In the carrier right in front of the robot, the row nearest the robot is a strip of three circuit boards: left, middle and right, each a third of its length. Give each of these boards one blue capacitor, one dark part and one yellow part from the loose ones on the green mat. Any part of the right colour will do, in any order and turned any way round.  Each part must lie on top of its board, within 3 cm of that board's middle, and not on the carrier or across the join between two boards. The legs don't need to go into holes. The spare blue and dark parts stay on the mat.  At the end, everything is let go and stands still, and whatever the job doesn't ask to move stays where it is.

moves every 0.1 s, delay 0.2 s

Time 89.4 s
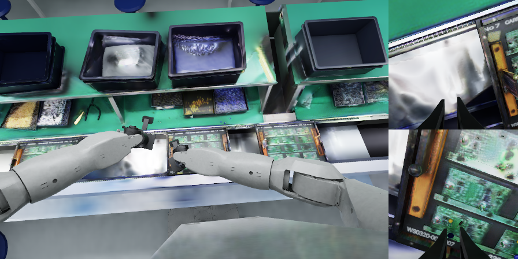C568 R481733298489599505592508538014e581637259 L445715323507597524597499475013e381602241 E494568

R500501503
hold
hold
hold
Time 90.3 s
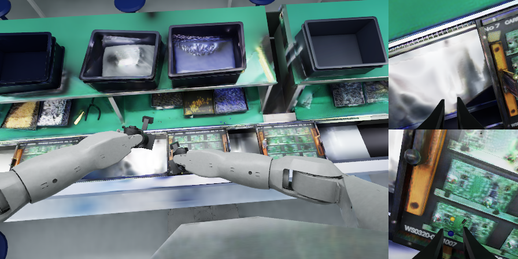C568 R481735296489599505592508539021e581636261 L445715323507597524597499475013e381602241 E494568

R501493501
R507490502
R509486502
R528486510502501500500e530491510
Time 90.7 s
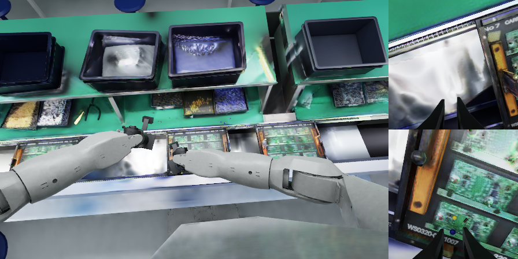C568 R480733296488599505591509539021e582636261 L445715323507597524597499475013e381602241 E494568

R541486514504501499500e541487510
R558487521505501498500
R563488521505502498500
R566490521505502499500
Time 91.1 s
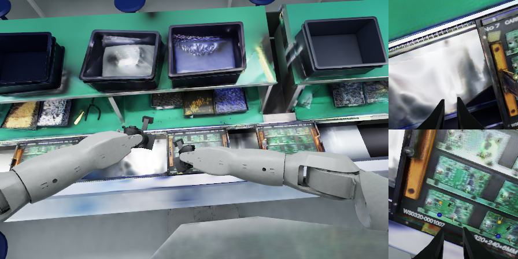C568 R489726298487599507591509540021e592633263 L445715323507597524597499475013e381602241 E494568

R566490521505501499500
R565490521505501499500
R564491521505501499500
R564492520505501499500e545481486
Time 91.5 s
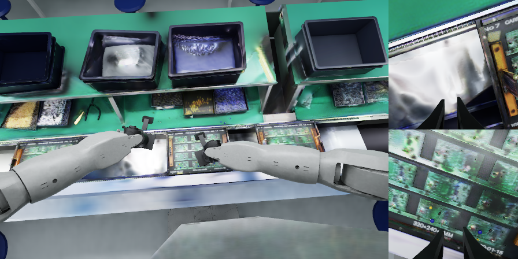C568 R513721305489598514592505539021e612625263 L445715323507597524597499475013e381602241 E494568

R565491520505501498500e543481483
R556493515504502498500
R547499505
R534500503501500499500
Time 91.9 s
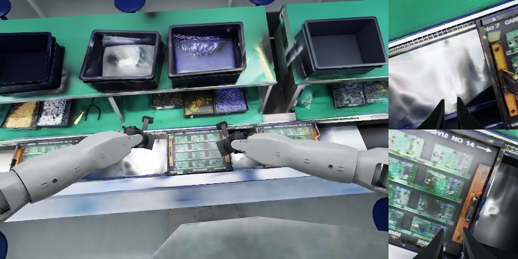C568 R536716316489597523593501537021e628617259 L445715323507597524597499475013e381602241 E494568

R522498504
R515498502
R512499502
R508500501
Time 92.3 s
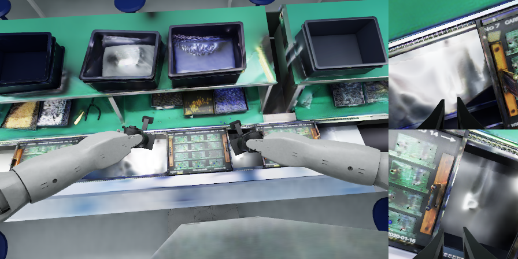C568 R548715317491597524593500537021e636612256 L445715323507597524597499475013e381602241 E494568

R507500501
R505500501
R503500500
hold
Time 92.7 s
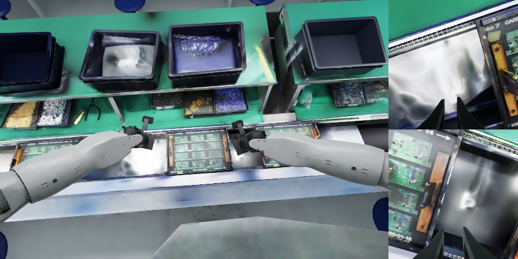C568 R550715317490597524593500536021e637611256 L445715323507597524597499475013e381602241 E494568

hold
R502501500
R502501500
R502501500
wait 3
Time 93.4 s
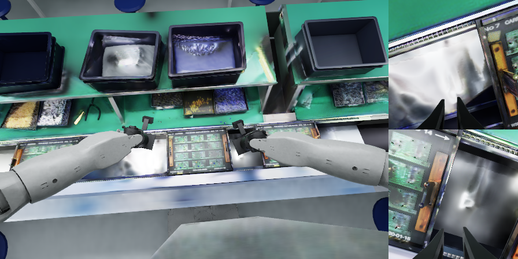C568 R550715317491597524593500537021e638611256 L445715323507597524597499475013e381602241 E494568

hold
hold
hold
hold
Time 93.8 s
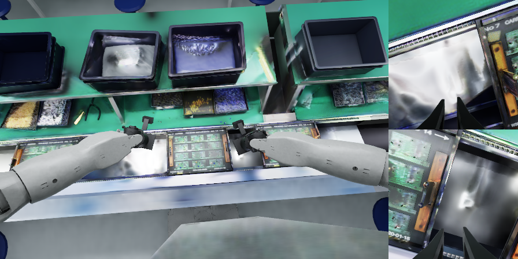C568 R550715317491597524593500537021e638611256 L445715323507597524597499475013e381602241 E494568

hold
hold
hold
hold
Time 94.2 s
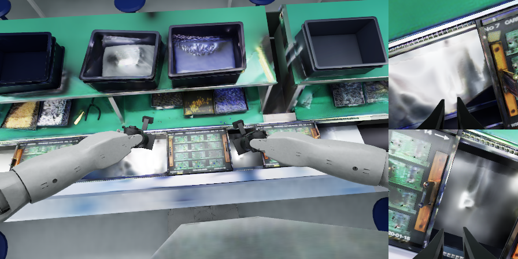C568 R550715317491597524593500537021e638611256 L445715323507597524597499475013e381602241 E494568

hold
hold
hold
hold
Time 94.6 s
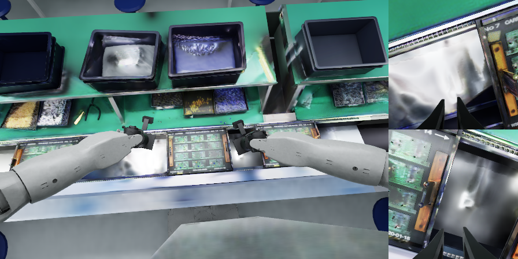C568 R550715317491597524593500537021e638611256 L445715323507597524597499475013e381602241 E494568

done
